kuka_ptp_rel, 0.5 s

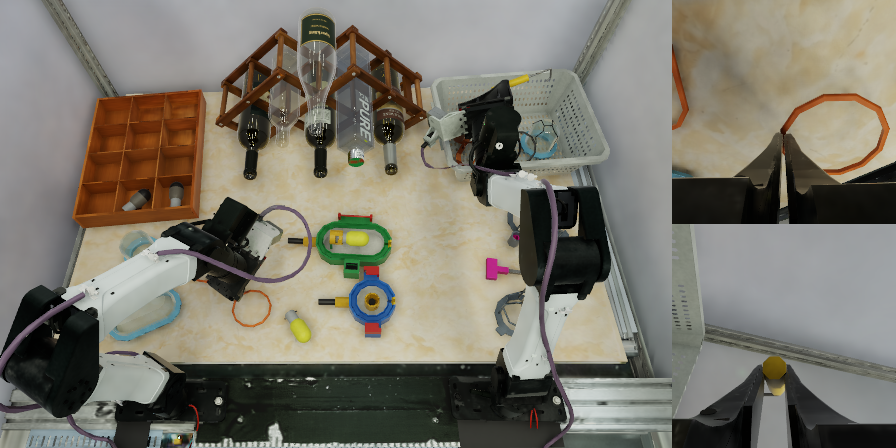R joints 4 110 63 43 7 -105, 565 -335 213, 99 -7 -9, 10 25 96, 14. L joints -30 78 44 -42 1 6, 201 192 45, 20 -15 -97, -58 -81 0, 3. Camera -153 -37 957, 48 4 -87, 0 -100 -4

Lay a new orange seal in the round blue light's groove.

R: GRIP(0.0)
L: PTP_REL {A1 -0.24, A2 -0.12, A3 -0.10, A4 0.13, A5 -0.30, A6 -0.02}
L: GRIP(0.0)
